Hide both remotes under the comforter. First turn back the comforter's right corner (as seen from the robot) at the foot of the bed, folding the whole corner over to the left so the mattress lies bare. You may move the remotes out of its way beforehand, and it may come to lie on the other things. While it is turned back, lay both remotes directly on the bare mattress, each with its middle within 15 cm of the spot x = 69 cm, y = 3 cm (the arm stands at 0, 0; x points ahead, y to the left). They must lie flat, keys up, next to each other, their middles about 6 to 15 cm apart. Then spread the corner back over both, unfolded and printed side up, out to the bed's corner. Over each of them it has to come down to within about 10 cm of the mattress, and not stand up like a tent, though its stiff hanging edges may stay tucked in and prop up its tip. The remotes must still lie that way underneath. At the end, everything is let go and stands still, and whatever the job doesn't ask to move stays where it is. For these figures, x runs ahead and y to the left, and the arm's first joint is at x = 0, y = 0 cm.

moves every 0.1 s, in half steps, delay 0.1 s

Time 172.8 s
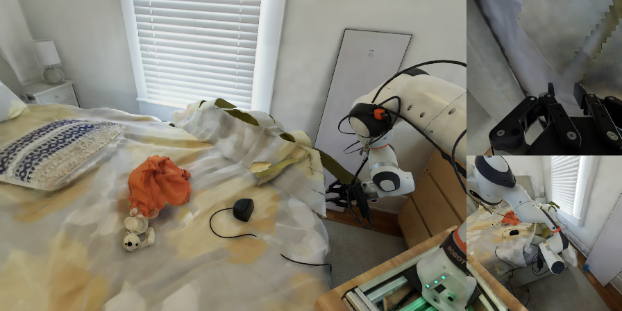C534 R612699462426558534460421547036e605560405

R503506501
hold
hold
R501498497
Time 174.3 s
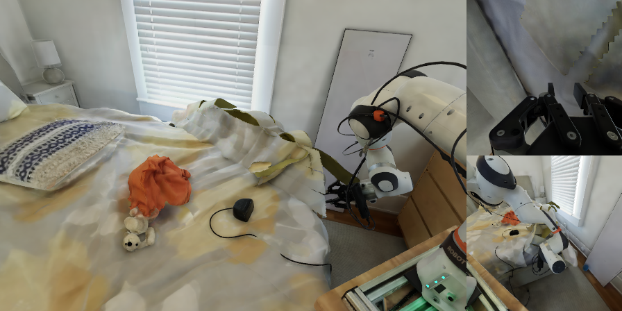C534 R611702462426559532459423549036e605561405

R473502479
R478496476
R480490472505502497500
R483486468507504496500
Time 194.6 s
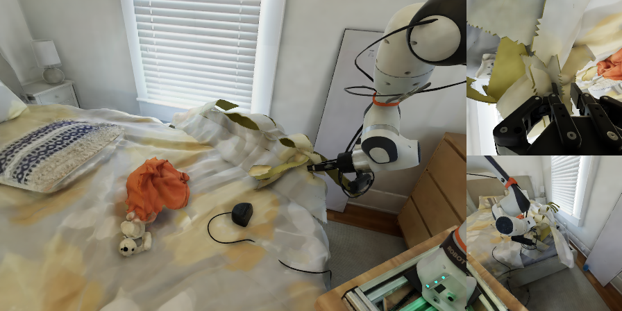C534 R579643444434556550428472437026e594503361

R460486466461492548490
R460490466459492547473
R458496467457492548472e519522557
R459502469456490546471e512532561
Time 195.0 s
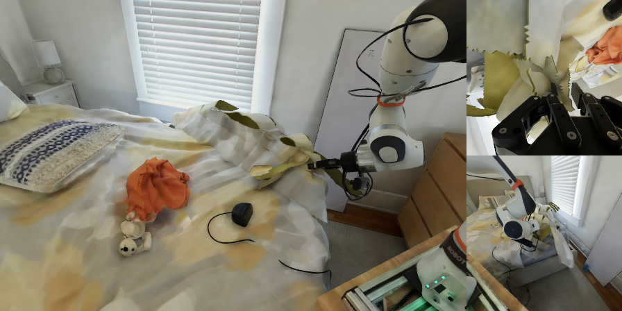C534 R579642443425549543435451442029e597504367

R459506469454490547490
R459512469453488546490
R459516469453488546490
R459522469452488544490
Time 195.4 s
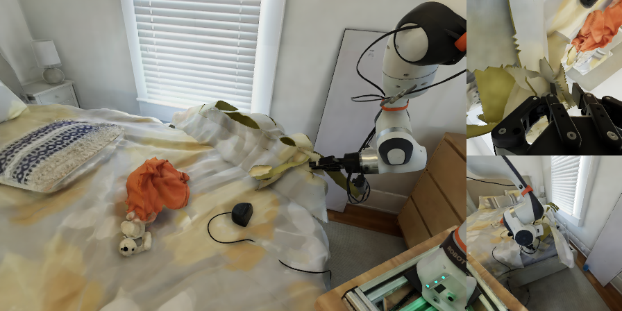C534 R579641444416539537447430452030e601508376

R458526470451486542490
R457528468461486532490
R455528467469484519490
R454530465476486510490
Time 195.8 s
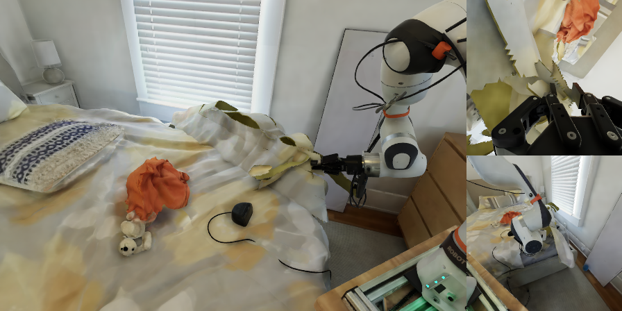C534 R580640444410527533461416462030e603514385

R453530463477486505490
R453532463479486504490
R453532463480486503490
R453532463480486503490
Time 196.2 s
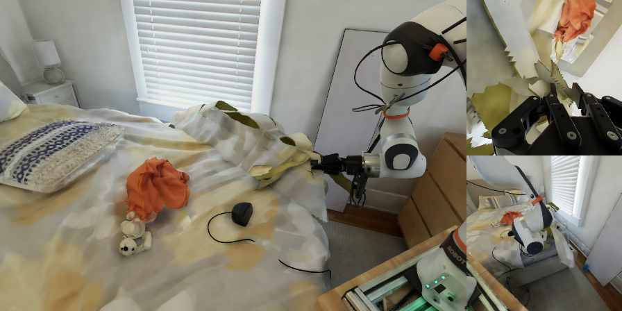C534 R580640444409526533463415463030e603515386

R453532463480486503490
R453532463480486503490
R453532463480486503490
R453532463480486503490
R453532463480486503490
R453532463480486503490
R500500500500500500490
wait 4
R499500498498500501528
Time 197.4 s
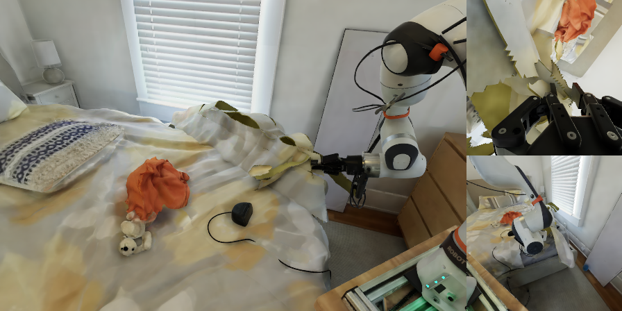C534 R580640444409526533463415462030e603515386

R499500498498500501528
R499500498498500501528
R496500498497500502520
R490502492497498502510
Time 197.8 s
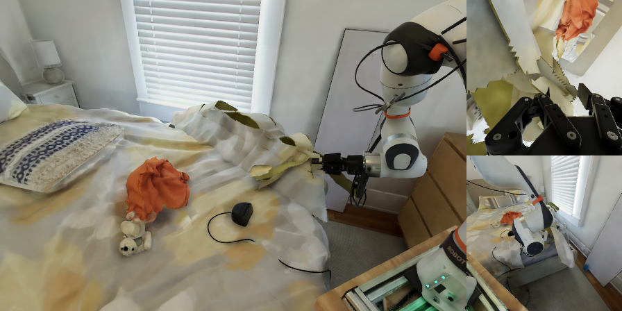C534 R581640446410526534462416462053e603515386

R486502485496496500500
R486502485494496501500
R486502485496496500500
R488502484
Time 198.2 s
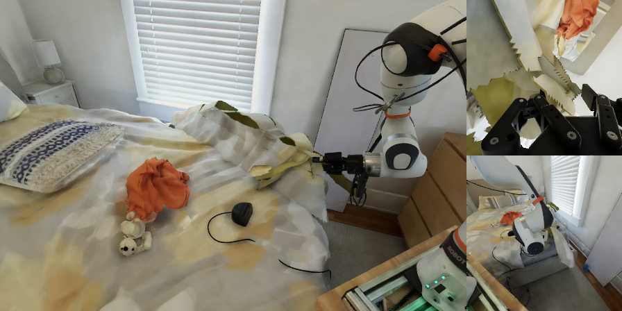C534 R581640446410526534462415463058e603515386

R489502486
R493500488
R499500491
R525492487
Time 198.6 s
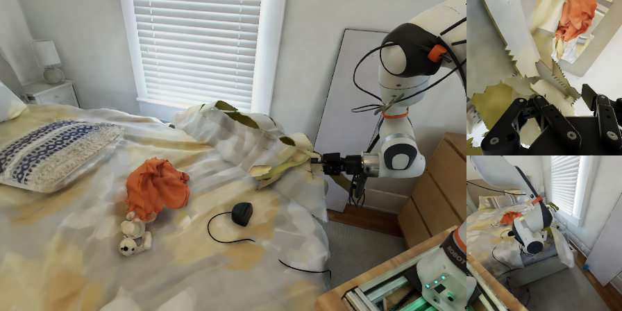C534 R580640445409526533462415463058e602515385

R548486479
R568480474
R578474475
R572484495493488504482
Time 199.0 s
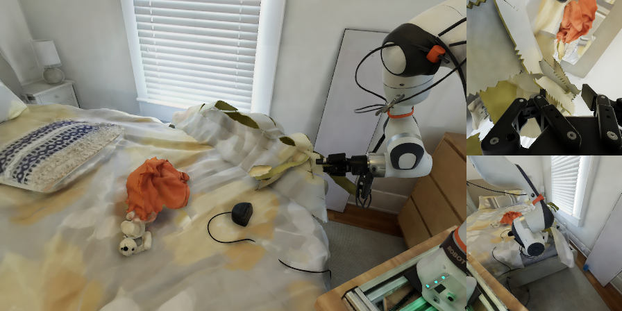C534 R586640443410528532461415464058e604515386

R565496514486476504482
R556512536478466502469
R549526552472460501479
R532540558474462500470e527584570
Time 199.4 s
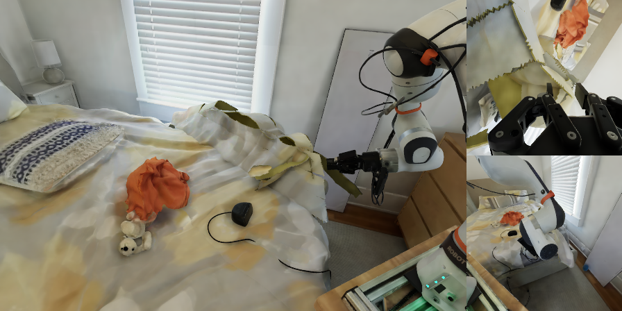C534 R595638444407529522465412467036e608518390

R518548555477466500477e524588565
R506542536484476501488
R494538528489484502493
R488532522493490504495
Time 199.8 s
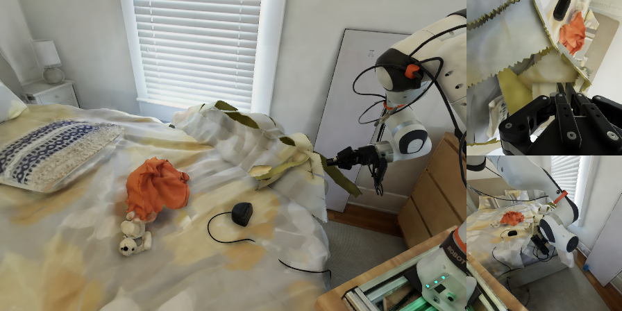C534 R598643452406532506467410471010e610527397

R483526522496494505495
R488514519499496506500
R491510520499498506495
R492508521499500506495
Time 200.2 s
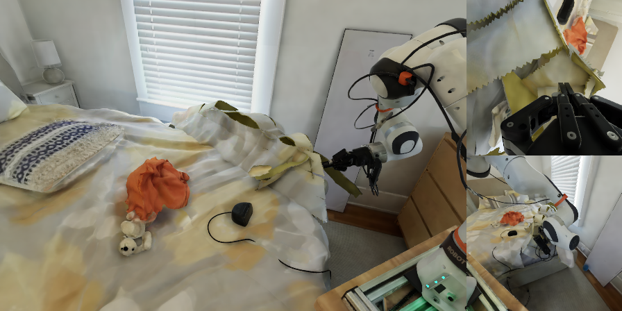C534 R596648454406533502468410472005e609531400

R493508523499502506495
R492510524501502506500
R492512524501504506500
R490512525500504504500
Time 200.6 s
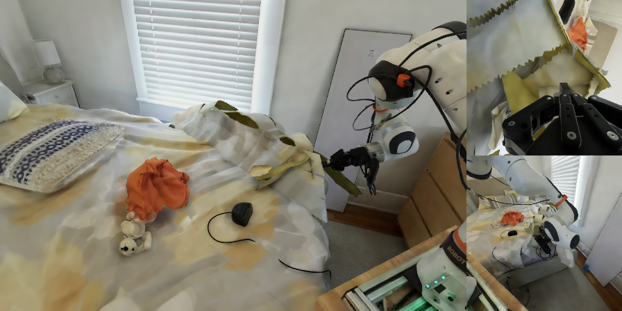C534 R595649456406533500468409472000e609533400

R493510523
R496506519
R499504517
R502504515
